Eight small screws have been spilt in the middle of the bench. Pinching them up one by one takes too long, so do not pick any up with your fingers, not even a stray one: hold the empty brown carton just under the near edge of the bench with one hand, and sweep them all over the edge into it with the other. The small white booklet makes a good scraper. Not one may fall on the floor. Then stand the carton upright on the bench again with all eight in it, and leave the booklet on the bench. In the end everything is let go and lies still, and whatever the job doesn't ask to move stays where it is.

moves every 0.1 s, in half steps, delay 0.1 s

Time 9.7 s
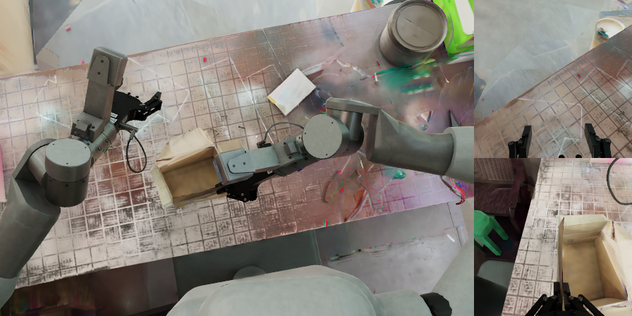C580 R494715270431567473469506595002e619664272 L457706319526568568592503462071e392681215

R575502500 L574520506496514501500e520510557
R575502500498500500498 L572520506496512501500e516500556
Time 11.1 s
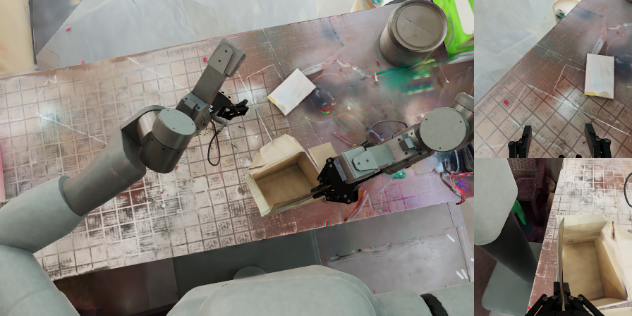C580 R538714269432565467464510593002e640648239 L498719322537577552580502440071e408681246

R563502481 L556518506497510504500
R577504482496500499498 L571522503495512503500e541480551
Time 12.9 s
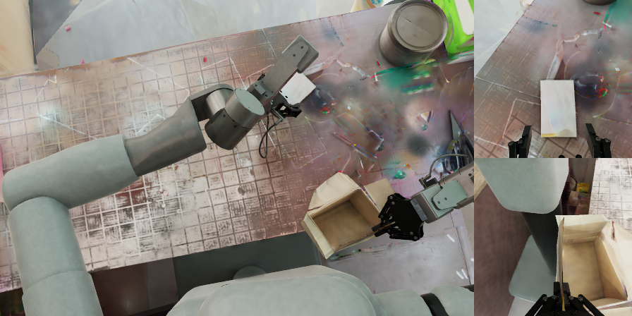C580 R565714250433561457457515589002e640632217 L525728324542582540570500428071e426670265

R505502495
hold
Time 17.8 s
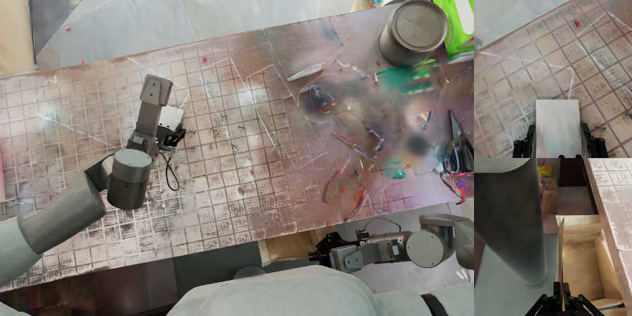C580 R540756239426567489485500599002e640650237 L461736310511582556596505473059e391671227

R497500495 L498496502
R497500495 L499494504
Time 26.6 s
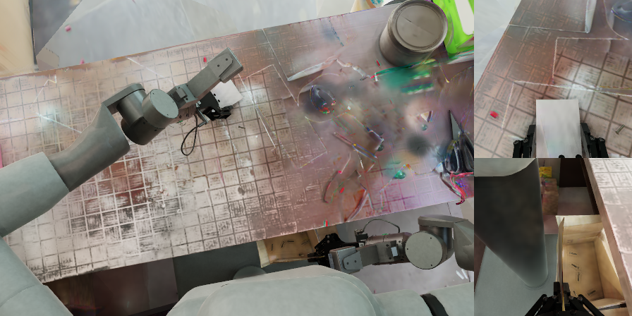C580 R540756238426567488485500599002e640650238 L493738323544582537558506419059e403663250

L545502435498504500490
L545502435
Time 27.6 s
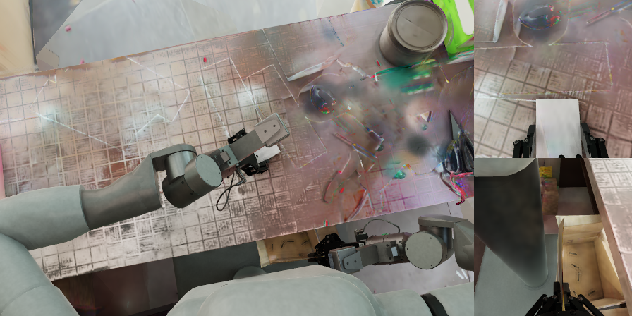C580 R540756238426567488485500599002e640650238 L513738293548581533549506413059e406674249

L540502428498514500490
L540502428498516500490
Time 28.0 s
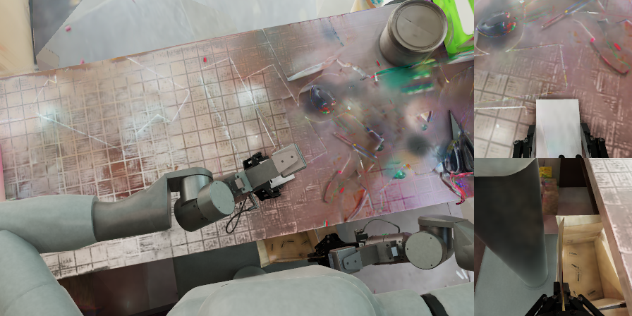C580 R540756238426567488485500599002e640650238 L521738280551581528541505409059e409677250

L534502427500518500490e517500517
L533502425498520500490e519496520
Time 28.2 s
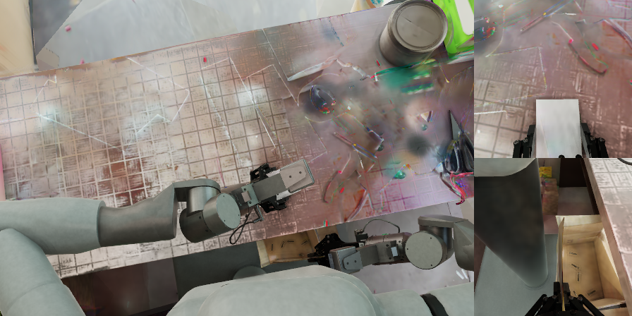C580 R540756238426567488485500599002e640650238 L524738274553581525536505407059e411678251

L528500428498520502490
L526500428500520502490
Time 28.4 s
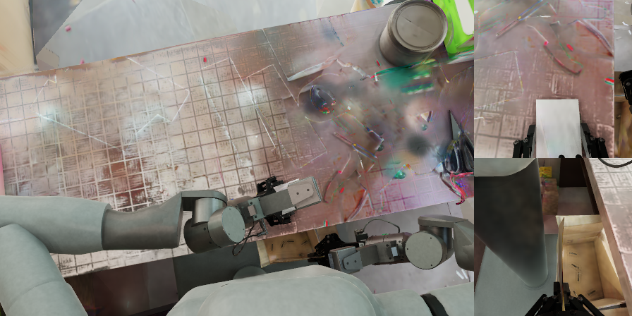C580 R540756238426567488485500599002e640650238 L527738267554582521529505404059e413678253

L522500439500518500490
L516502448498516500490
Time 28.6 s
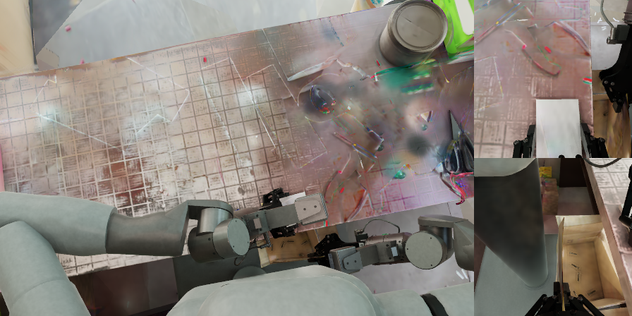C580 R540756238426567488485500599002e640650238 L529738261555582518523506403059e414678253

L511502461498514500490e509482518
L510500471500514500490e510476520
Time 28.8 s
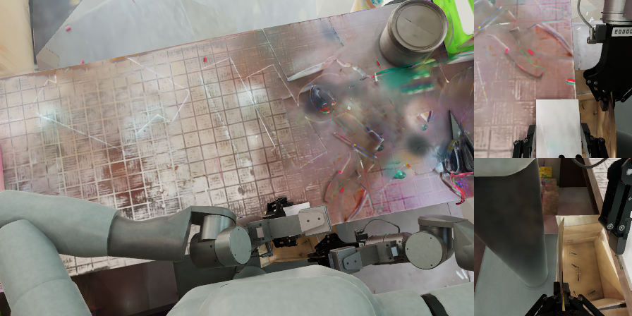C580 R540756238426567488485500599002e640650238 L531738257556581514518504402059e415677255

L503490486502508500490
L501478494
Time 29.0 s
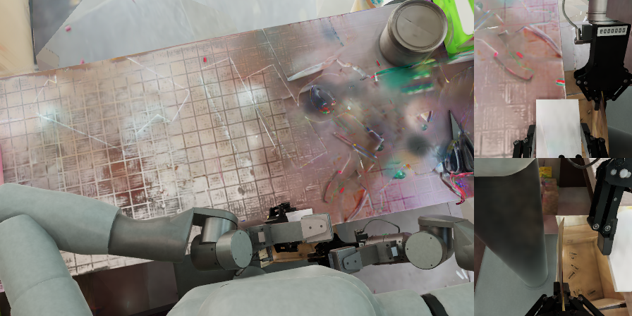C580 R540756238426567488485500599002e640650238 L531738255557582513515505401059e415676256

L488478520498500500490
L480482541496500499490e475450505
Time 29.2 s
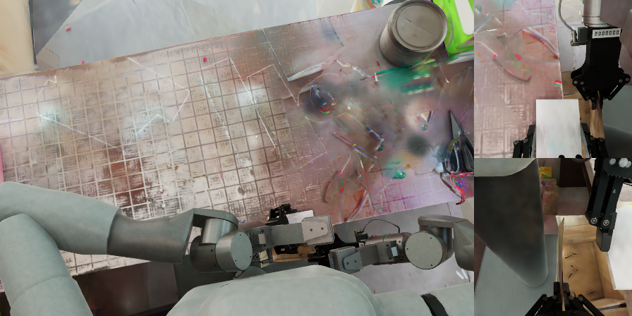C580 R540756238426567488485500599002e640650238 L531735255557581511514503401059e414673257

L474488552e473448503
L481494535500498502490
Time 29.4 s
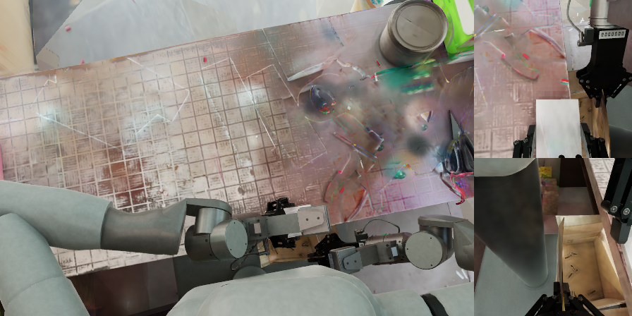C580 R540756238426567488485500599002e640650238 L528734260557581510515503401059e412669257

L485494526
L488490522498500500490
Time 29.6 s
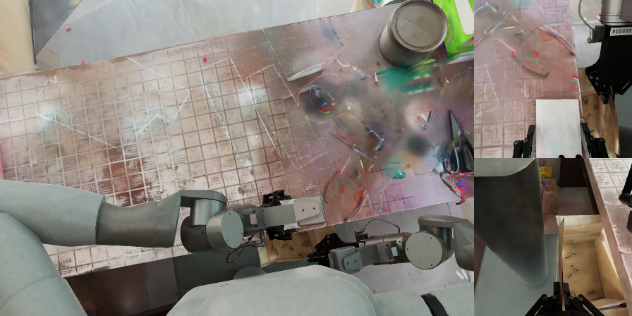C580 R540756238426567488485500599002e640650238 L527734262557582510515502401059e411666257

L487488524
L488490520498498500490
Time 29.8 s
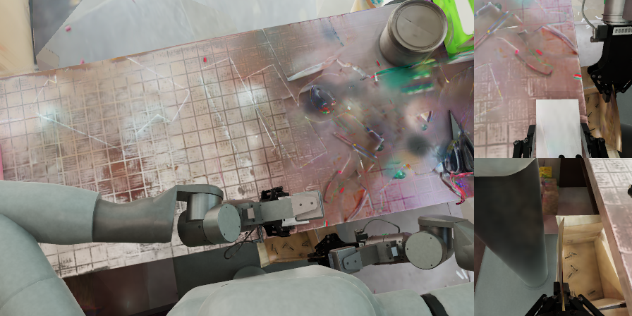C580 R540756238426567488485500599002e640650238 L526732264557582509514501401059e410665256

L491492517
L493494517
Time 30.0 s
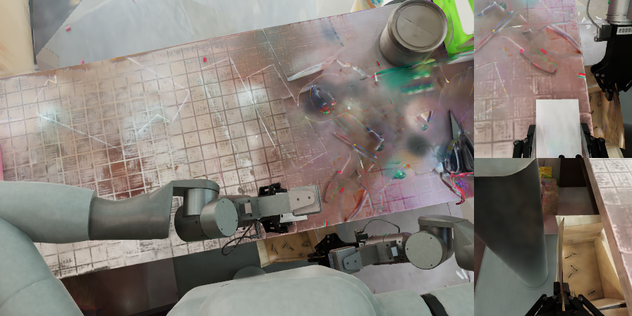C580 R540756238426567488485500599002e640650238 L525732265557582509515500401059e409664256

L493494515
L493492515
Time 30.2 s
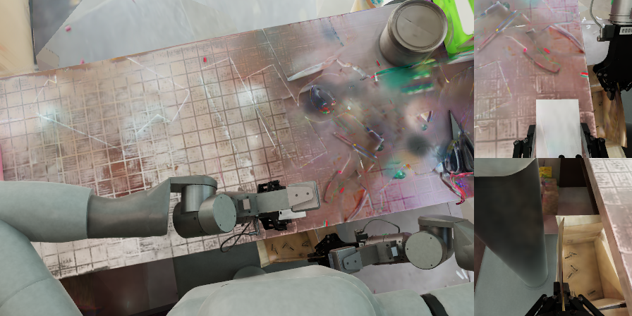C580 R540756238426567488485500599002e640650238 L524731267557582509515500401059e409663256

L494494511
L497498507
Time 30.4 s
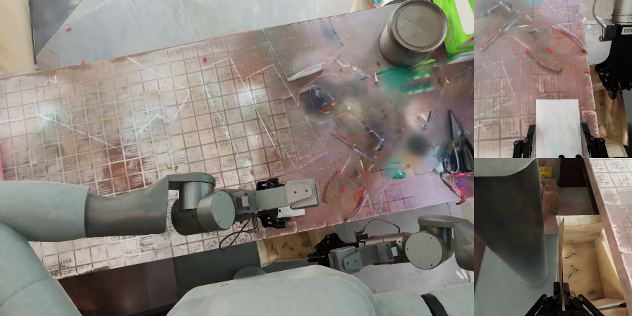C580 R540756238426567488485500599002e640650238 L524731268557582509515500401059e408662256

hold
hold
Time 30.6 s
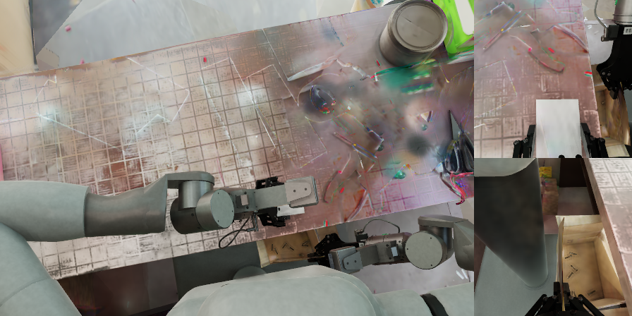C580 R540756238426567488485500599002e640650238 L524731268557582509515501401059e408662256

hold
hold
R521500496496494501498 L498510500
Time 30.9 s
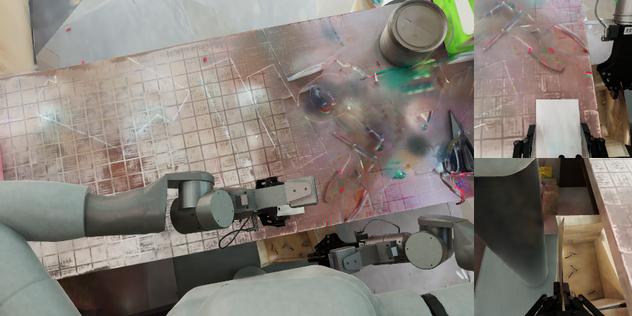C580 R540756238426567488485500599002e640650237 L524731268557582509515501401059e408662256

R542500492494488501499 L500520500
R565504498492486499498 L498532498
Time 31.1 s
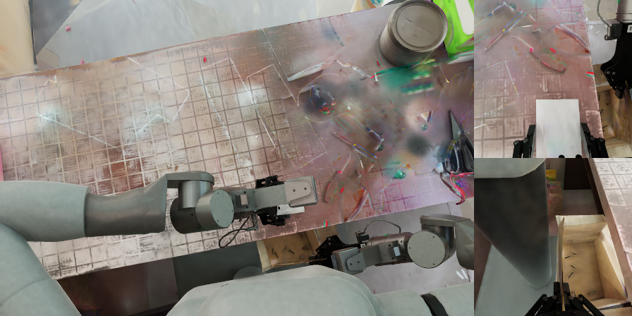C580 R543756236426565482480503598002e640648237 L524732269557582510515501401059e408662256

R574502496490482500499 L499536496
R557504501494488501498 L499528494
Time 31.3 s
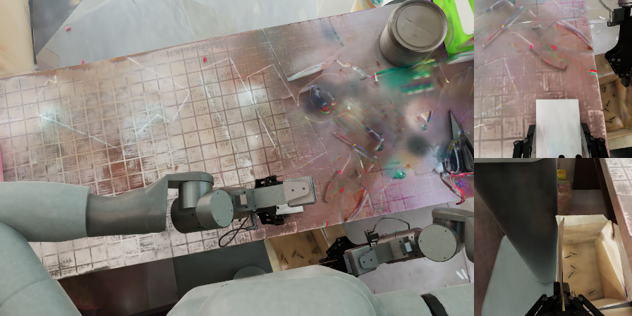C580 R550755234427564474473508596002e640647236 L524735269557582510515501401059e408663255

R556504496494488499498 L501518494
R563502481490484500498 L503512494
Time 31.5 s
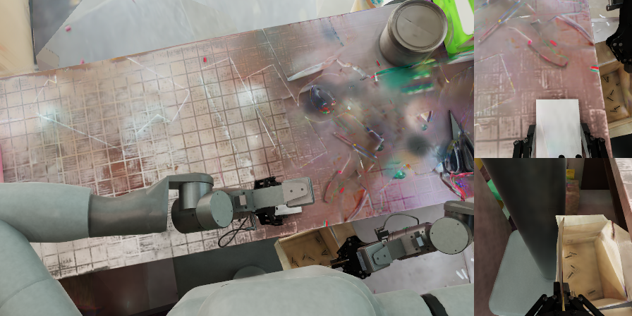C580 R555755233428562469468510594002e640645235 L523737269557582510515501401059e408664255

R561504487490486500498 L503510494
R561502481490486500498 L501506496498500500514
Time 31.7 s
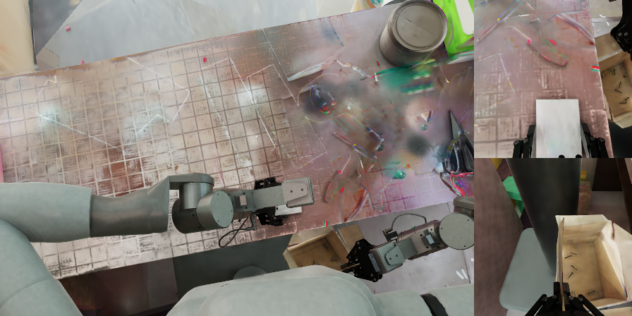C580 R561756230430561463463514592002e640645235 L524738268557582509515501401059e409664255

R562498473489482502498 L500504498498500500512
R560498475490484500498 L500502498498500500511
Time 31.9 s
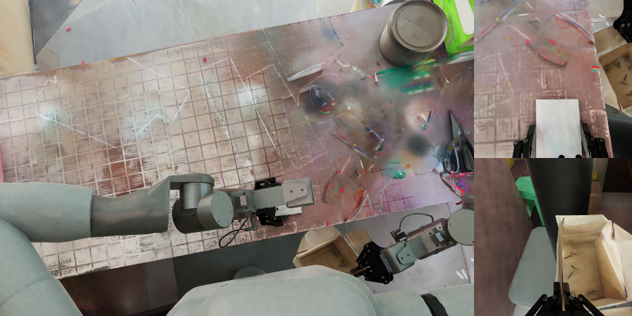C580 R567755227432558455457517588002e640645235 L524738268557582509515500401067e409665255

R544474484494490499498
R529446489496492499498 L500500498
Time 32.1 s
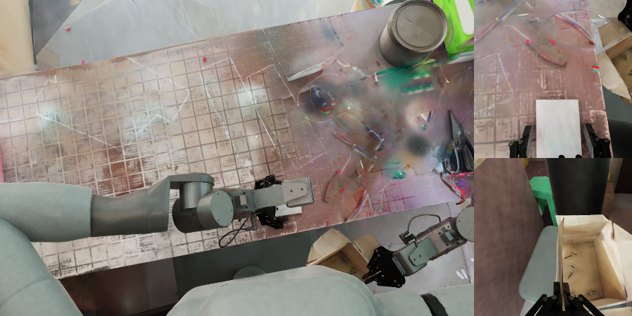C580 R572753225434557451453520586002e640643233 L524738268557582509515500401070e409665255

R520442494
R508440501 L500490498
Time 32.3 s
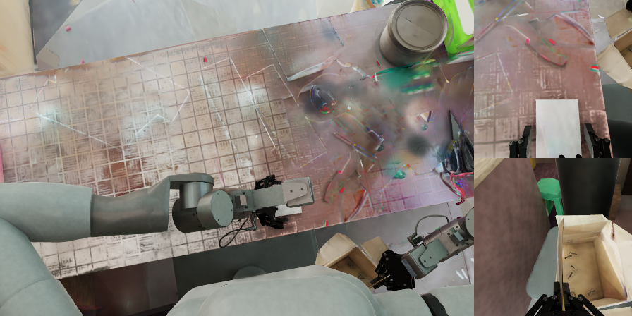C580 R574747224435556449451521585002e640638230 L524738268557582509515500401070e409665255

R504432503 L500482498
R501434506 L500478500
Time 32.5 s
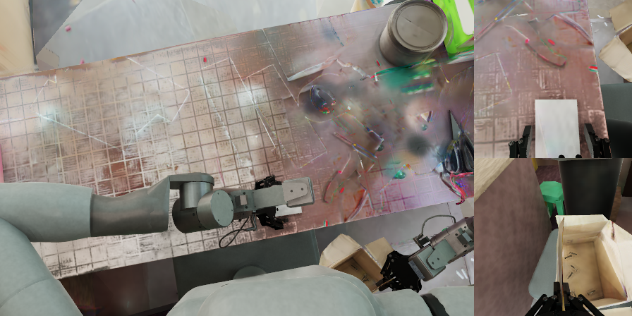C580 R574740223435556448451521585002e640633227 L524737268557582508515499401070e408664255

R501424506 L492464513
R501408506 L483448523
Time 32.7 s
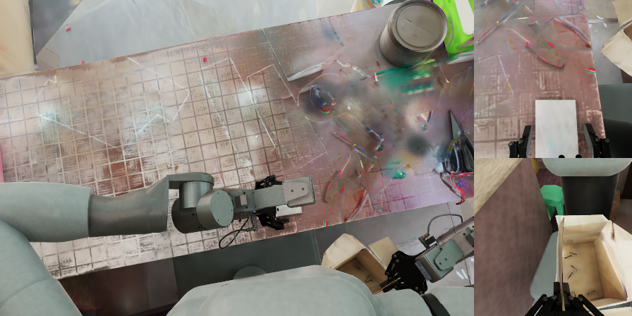C580 R574733223435556448451521585002e639627223 L523734268557582508515499401070e408662255

R501414518 L477450536
R500428531506504499498 L474464542
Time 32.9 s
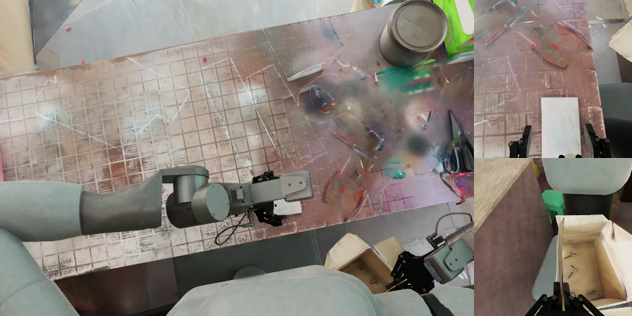C580 R574724225435556448451521585002e637621218 L521729271557582508515499401070e406659254

R500444531507506497498 L474476540
R499464547509508496498e483464493 L474476540
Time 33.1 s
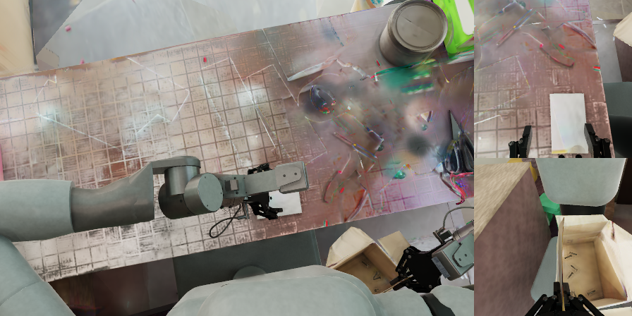C580 R574718228434557451453520586002e635617215 L519727274557582508515499401070e404656253

R498480567511512496499e491478504 L472476541
R499488561509512496498 L472478540
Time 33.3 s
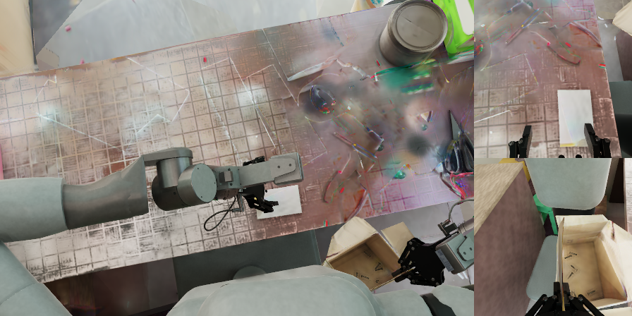C580 R573715234433559456457517589002e634615215 L516724278557582508515499401070e402654252

R500496563509512496498 L472476540
R498500573511514494499 L474474540
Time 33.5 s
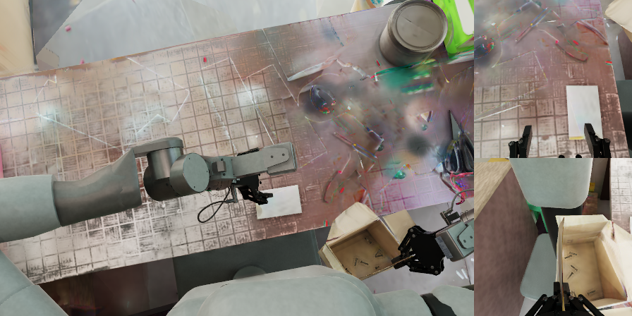C580 R573715240432561460461515591002e634615215 L513723281557582507515499401070e401651251

R497502571513512496499 L474476542
R497502571513512496498 L485486526
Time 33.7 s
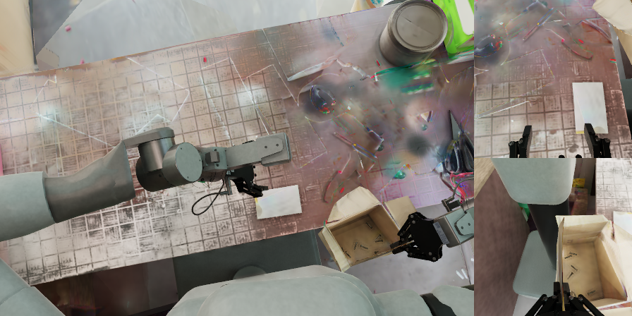C580 R572715247431564466465512593002e634616215 L511720285557582508515499401070e400649250

R496502577511514496499 L494494509e497506495
R494500572511512496498 Le498508498
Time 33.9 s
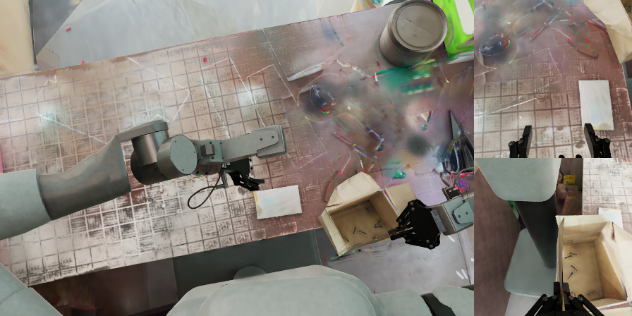C580 R572715254431566472470509595002e635617216 L510719286557582509515500401070e400649249

R495502570513512496498
R495502568511512498499
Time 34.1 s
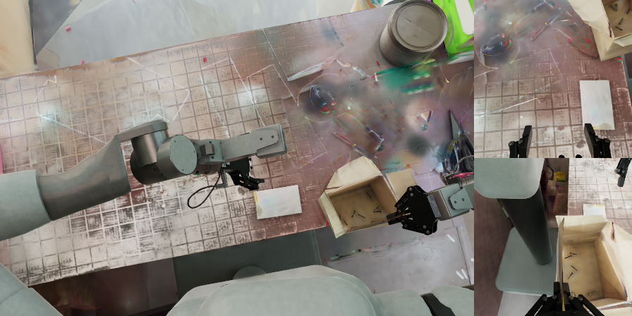C580 R571716261430568477475506597002e636619217 L510719286557582509516500401070e399650249

R497500560509510498498
R498500544509508498499
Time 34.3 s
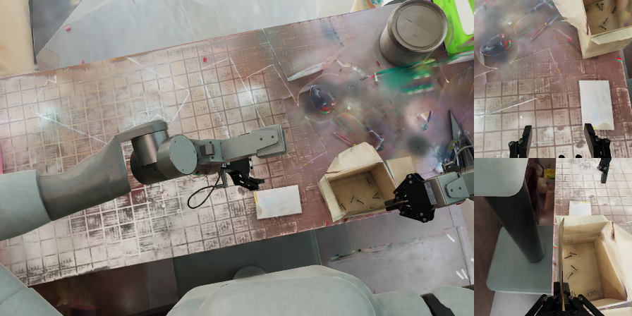C580 R571716266430569482478504597002e637621218 L510719286557582509516500401070e399650249

R498510530506506499498
R500520520
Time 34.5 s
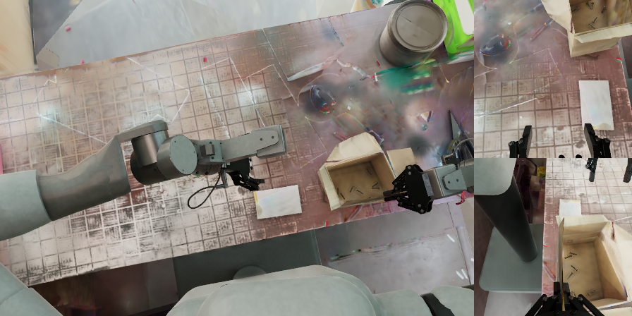C580 R571717270430570485480501598002e637622219 L510719286557582509515500401070e399650249

R501522514502502500498e509526506
R502518513502504498498e508522501
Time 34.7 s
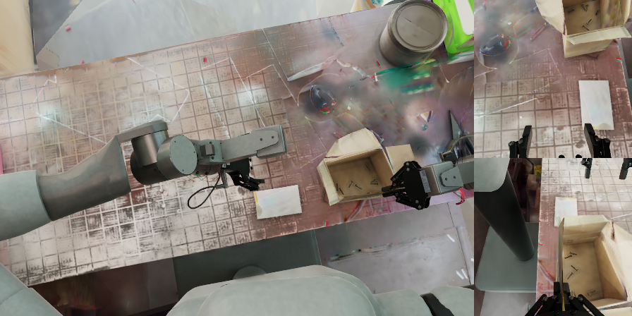C580 R571719271430570485480501598002e638624220 L510719286557582509515500401070e399650249

R499512514
R500512512
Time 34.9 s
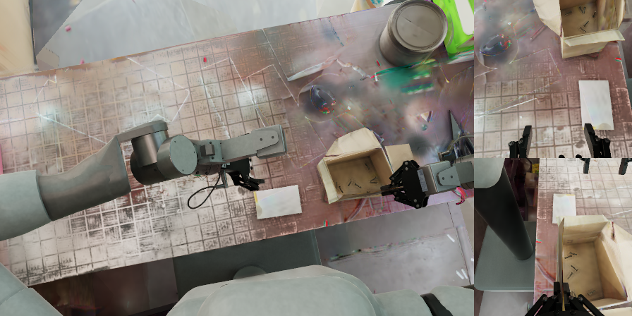C580 R571720272430571487482500598002e638626220 L510719286557582509515500401070e399650249

R500510508
R501510504
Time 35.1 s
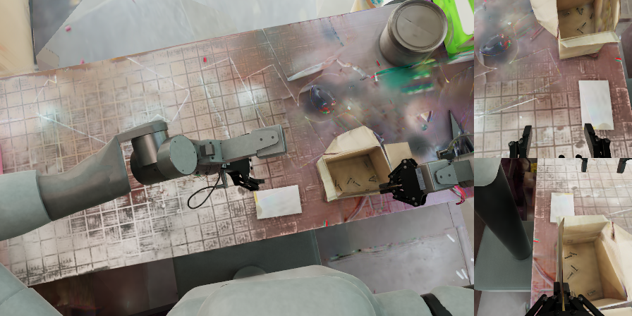C580 R570721273430571487482500598002e639627221 L510719286557582509515500401070e399650249

R502514500
R502512500
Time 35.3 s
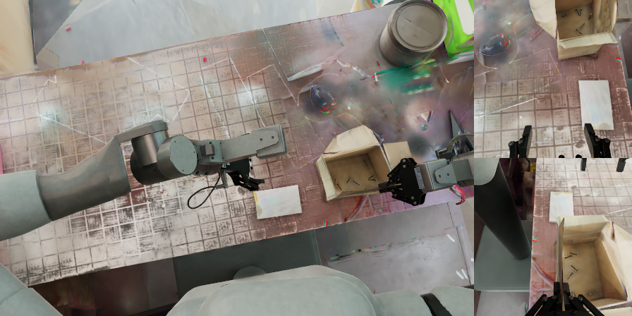C580 R570723273430571487482500598002e639627221 L510719286557582509515500401070e399650249

R502506500
hold
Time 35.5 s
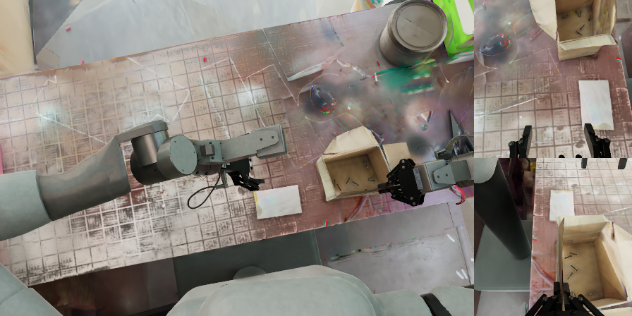C580 R570723273430571487482500598002e639627222 L510719286557582509515500401070e399650249

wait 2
R502502500500502500530
R502502500500502500530
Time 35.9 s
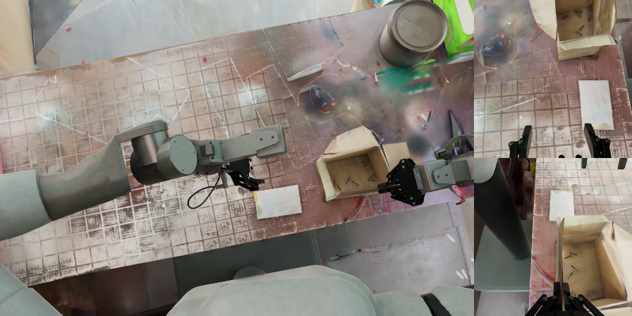C580 R570723273430570488482500598008e639627222 L510719286557582509515500401070e399650249

R502500500500500500523
R502496500500500500506
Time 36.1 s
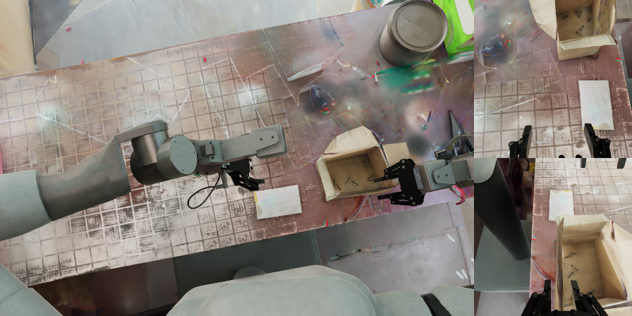C580 R571723273430570488482500598030e639627222 L510719286557582509515500401070e399650249

R500476500500500500505
R498456502
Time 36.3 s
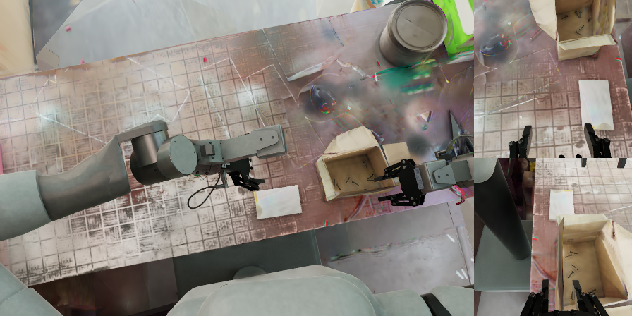C580 R571722272430570487482501598032e639626221 L510719286557582509515500401070e399650249

R499434504502500500517
R499422504502500498515
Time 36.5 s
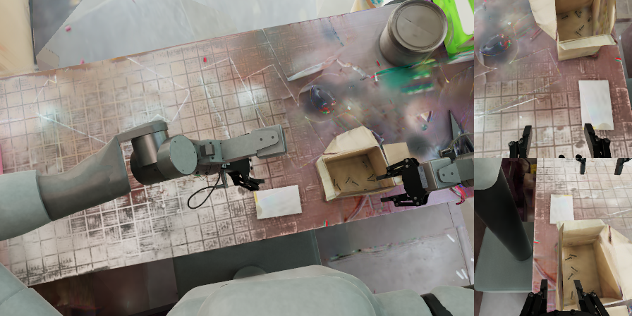C580 R571716272430570487482501598039e638624218 L510719286557582509515500401070e399650249

R511420506502500498531
R519422508502500500523e490490457
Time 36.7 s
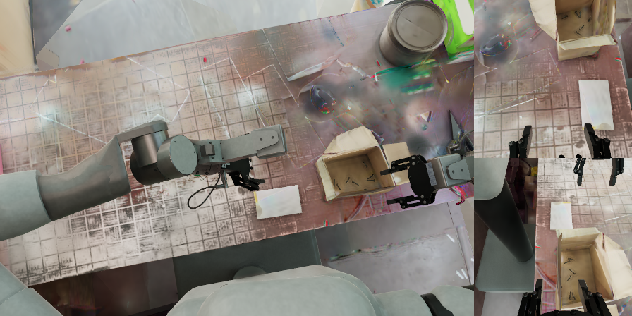C580 R571708272430570486482501598055e637622214 L510719286557582509515500401070e399650249

R515454509502500498514e495500473
R504484509
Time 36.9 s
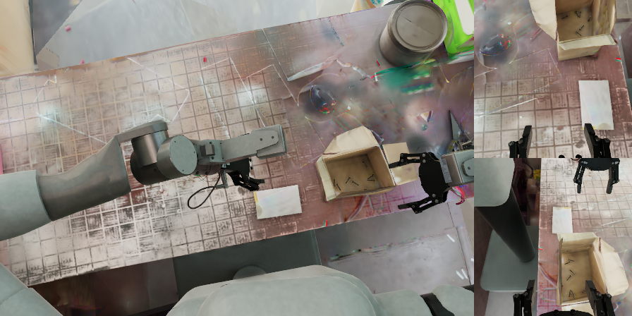C580 R573703273430571487482501598069e636621212 L510719286557582509515500401070e399650249

hold
hold
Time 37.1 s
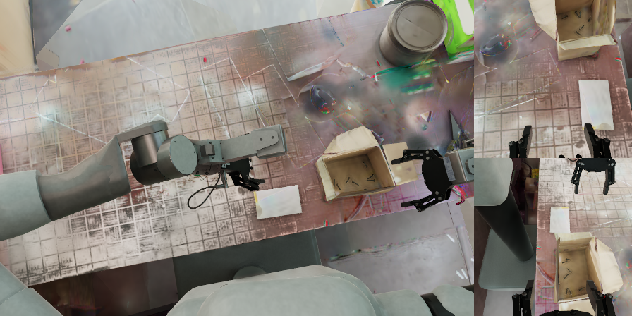C580 R573702273431571487482501598069e636621211 L510719286557582509515500401070e399650249

hold
hold
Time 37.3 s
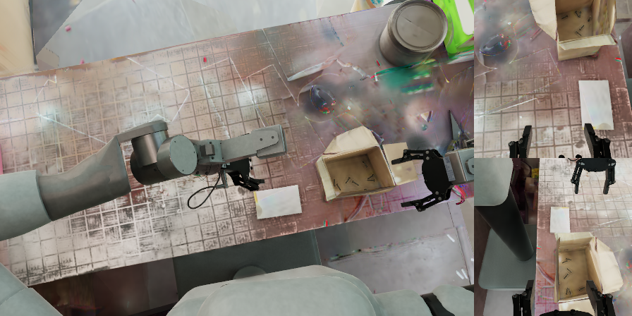C580 R573702273431571487482501598069e636621211 L510719286557582509515500401070e399650249

hold
hold
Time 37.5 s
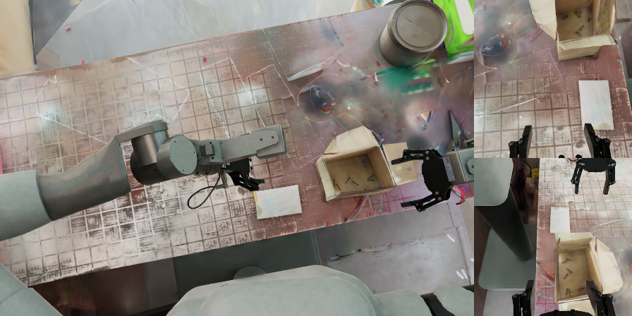C580 R573702273431571487482500598069e636621211 L510719286557582509515500401070e399650249

hold
hold
